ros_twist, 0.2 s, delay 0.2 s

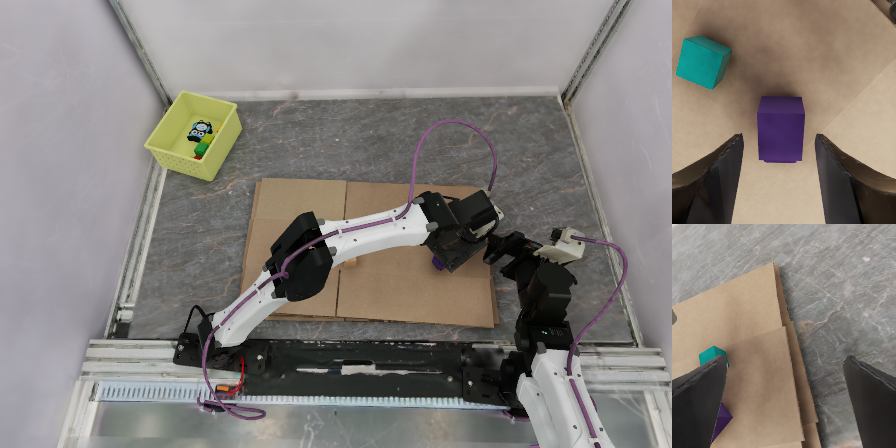R 275 -288 117, 97 -1 -24, -10 -92 -38, 85. L 259 -158 67, 28 -31 -91, -75 -66 -1, 51. Camera -166 -6 977, 46 10 -88, 13 -99 -4

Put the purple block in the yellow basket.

right_twist: {linear: {x: 0.000, y: 0.000, z: 0.000}, angular: {x: 0.00, y: 0.00, z: 0.00}}
right_gripper: {position: 0.085}
left_twist: {linear: {x: -0.001, y: 0.001, z: -0.031}, angular: {x: 0.01, y: 0.00, z: 0.01}}
left_gripper: {position: 0.052}
